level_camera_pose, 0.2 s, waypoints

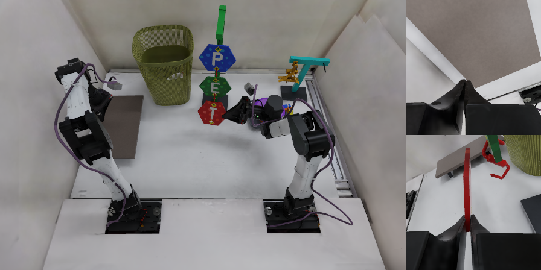R 96 794 557, -98 -4 19, 15 41 90, 6. L -407 778 527, 11 99 13, 87 -3 -50, 0. Camera 943, 0 87 50, 100 0 0
R524699389402496519515541590006 L398694382511599513587497450000

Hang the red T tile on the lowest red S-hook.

R524702391402496517514541590000 L398694382511598513587497451000
